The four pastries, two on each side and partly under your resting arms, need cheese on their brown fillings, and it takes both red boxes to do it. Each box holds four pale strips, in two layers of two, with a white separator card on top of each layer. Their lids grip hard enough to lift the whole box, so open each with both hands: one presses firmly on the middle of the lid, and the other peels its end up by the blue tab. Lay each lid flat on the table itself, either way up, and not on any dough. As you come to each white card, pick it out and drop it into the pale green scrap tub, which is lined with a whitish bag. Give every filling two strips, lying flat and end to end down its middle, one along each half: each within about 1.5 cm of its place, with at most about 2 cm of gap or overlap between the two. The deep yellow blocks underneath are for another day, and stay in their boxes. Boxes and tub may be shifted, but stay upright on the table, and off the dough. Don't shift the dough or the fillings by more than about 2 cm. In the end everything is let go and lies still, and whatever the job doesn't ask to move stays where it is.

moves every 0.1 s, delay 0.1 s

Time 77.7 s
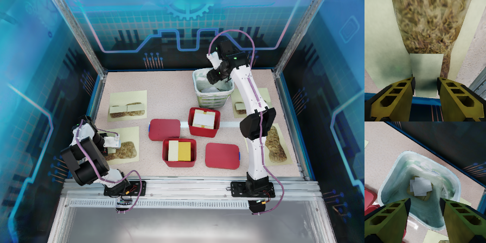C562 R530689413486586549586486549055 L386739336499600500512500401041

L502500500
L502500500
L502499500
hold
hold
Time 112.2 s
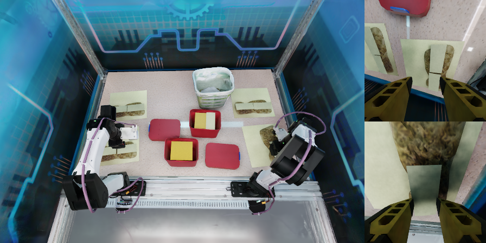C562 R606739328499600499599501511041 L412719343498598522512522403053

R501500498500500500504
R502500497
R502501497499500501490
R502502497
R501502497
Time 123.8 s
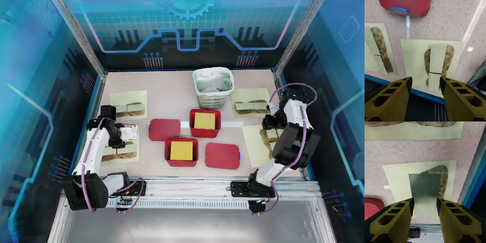C562 R599726356501600504600498502041 L412719343498598522512522403054

R512532503497493500490
R504528501495495501490
R501523499494497502490
R500521497494498502490
R499517497494499502504
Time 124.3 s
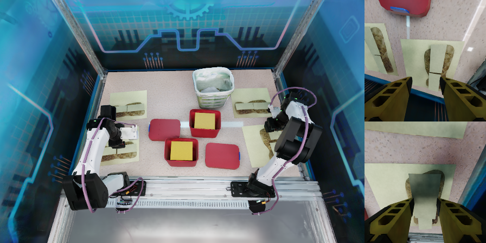C562 R605734357501600503599498511041 L412719343498598522512522403054

R499515496495499502500
R499514496495500502490
R499513496495500502490
R499514496495500502490
R499514496495500502490
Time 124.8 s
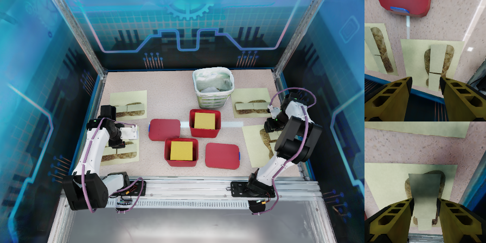C562 R605735357501600502599499512041 L412719343498598522512522403054

R499511497496500501490
R500506498
hold
hold
hold
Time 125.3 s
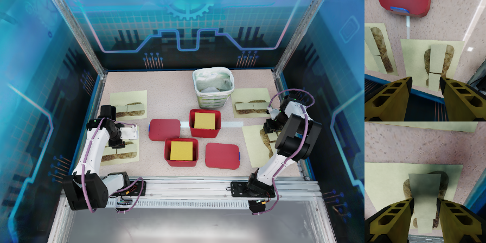C562 R605738357500600500599500512041 L412719343498598522512522403054

hold
R499502499499500501490
R499504499498500501490
R499504499
R499503499
R500501500499500500514
R500500500499500500513
R500500500499500500510
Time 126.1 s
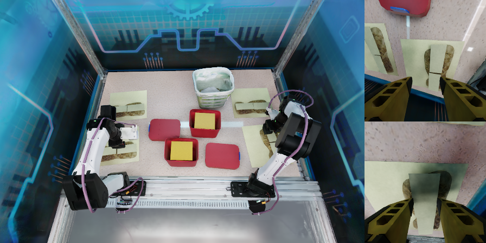C562 R604740356499600498599501512044 L412719343498598522512522403054

hold
R500498500
R500498500
R502489503503500498500
R503480505506500497500
R504466507511500495500
R505453510515500493500
R504445509514500493500
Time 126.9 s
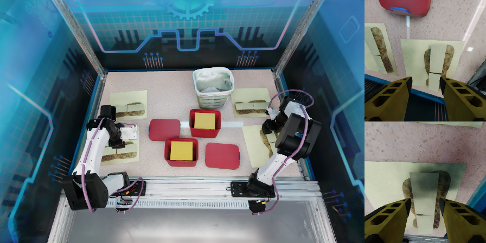C562 R604740356499600498599501512053 L412719343498598522512522403054

R502447505509500495500
R501456502504500498500
R500462499
R498469496
R497474495
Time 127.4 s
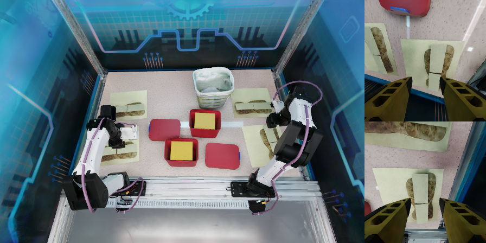C562 R606725360505599509599494511053 L412719343498598522512522403054

R497479495
R498481497
R499481498503500499500
R500481500504500498500
R500481500504500498500
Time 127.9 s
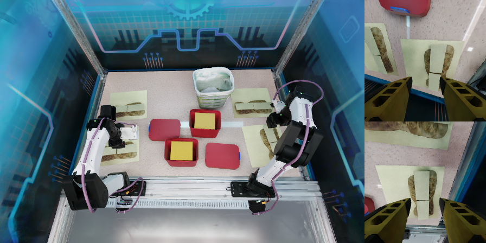C562 R606724359504600507599495511053 L412719343498598522512522403054

R500483501504500498500
R500489500
R500497500
R499502499
R500502500
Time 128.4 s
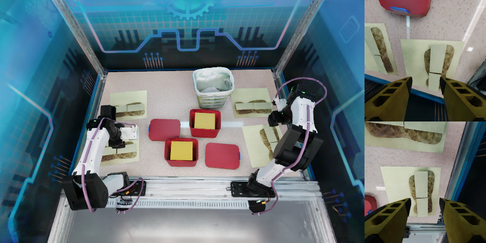C562 R606718359506599511599493511053 L412719343498598522512522403054

R500502500
R500502500
R500502500
R500502500
R500502500
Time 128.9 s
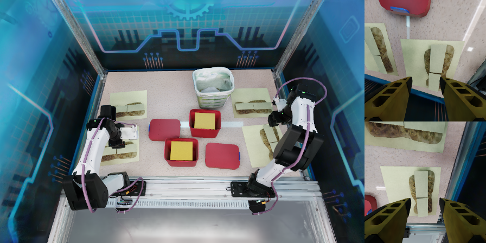C562 R606718359506599511599493511053 L412719343498598522512522403054

R500502500
hold
R500502500
hold
hold
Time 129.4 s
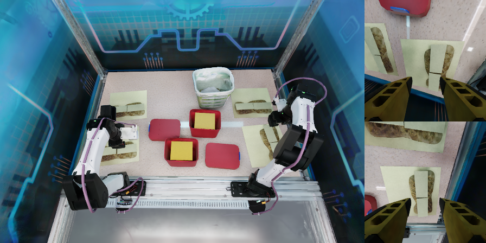C562 R606718359506599511599493511053 L412719343498598522512522403054

hold
hold
hold
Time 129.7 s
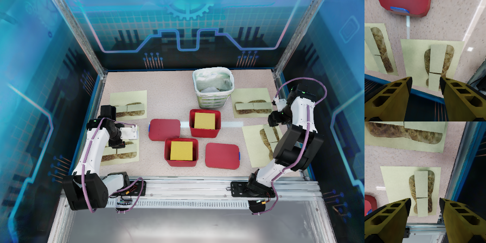C562 R606718359506599511599493511053 L412719343498598522512522403054

hold
hold
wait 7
R500502499
done
